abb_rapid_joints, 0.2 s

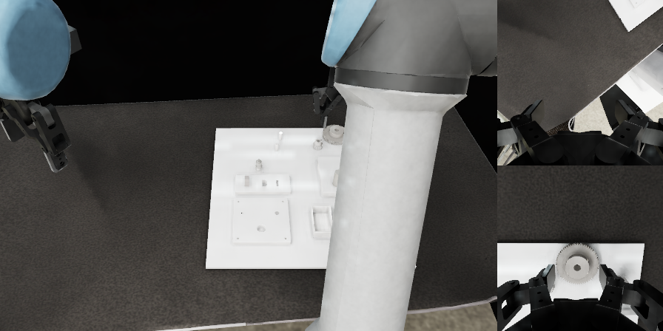R joints -193 -58 95 -127 -90 -8, 652 -256 53, 0 0 -100, -7 -100 0, 53. L joints -204 -118 117 -89 -89 17, 326 254 311, 1 2 -100, -66 -75 -2, 85. Camera -117 6 717, 69 -5 -72, -7 -100 0
T_ROB_R: MoveAbsJ [-192.6,-58.4,95.2,-126.9,-89.7,-8.5], vmax, fine, tool0;
T_ROB_R: g_MoveTo 53.4;
T_ROB_L: MoveAbsJ [-204.3,-117.8,116.6,-88.9,-89.0,16.8], vmax, fine, tool0;
T_ROB_L: g_MoveTo 85.0;

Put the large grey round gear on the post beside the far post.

T_ROB_R: MoveAbsJ [-192.6,-57.7,95.6,-128.0,-89.7,-8.5], vmax, fine, tool0;
T_ROB_R: g_MoveTo 44.5;
